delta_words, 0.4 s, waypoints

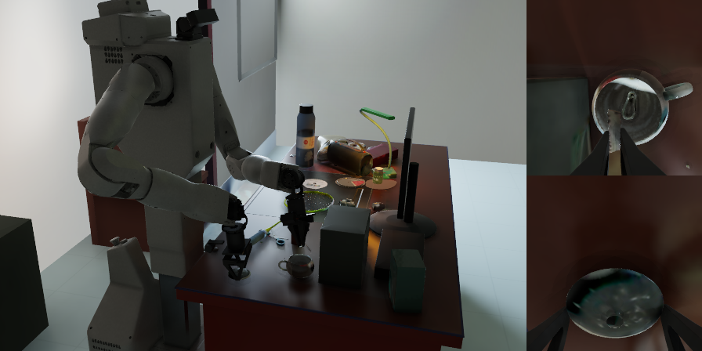R -74 872 1498, 11 99 -3, 24 0 97, 73. L 122 798 1546, 13 91 -38, -92 25 31, 9. Camera 905, 0 34 94, 100 0 0

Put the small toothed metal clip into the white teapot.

R close 4 L right 2 down 9 near 11 tipaway 0 close 6
